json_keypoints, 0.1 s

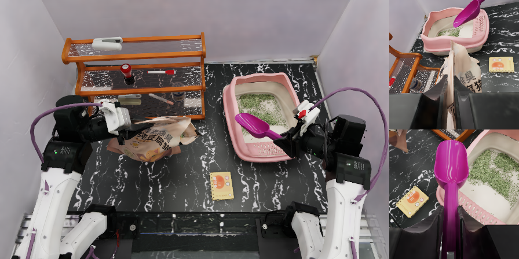R 207 -237 252, 66 64 -40, 70 -72 0, 20. L 212 138 334, 31 -94 -12, -91 -26 -32, 6. Camera -166 10 934, 51 1 -86, 0 -100 -1
{"right": {"points": [128.9, -313.5, 300.9, 193.4, -222.5, 252.3, 221.5, -251.3, 252.4]}, "left": {"points": [174.5, 251.6, 348.9, 199.7, 135.1, 329.9, 223.3, 141.7, 338.1]}}

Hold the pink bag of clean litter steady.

{"right": {"points": [136.2, -302.2, 301.0, 210.9, -219.7, 255.2, 224.6, -234.3, 255.4]}, "left": {"points": [177.5, 255.0, 338.5, 200.2, 138.3, 319.3, 218.4, 142.4, 326.7]}}
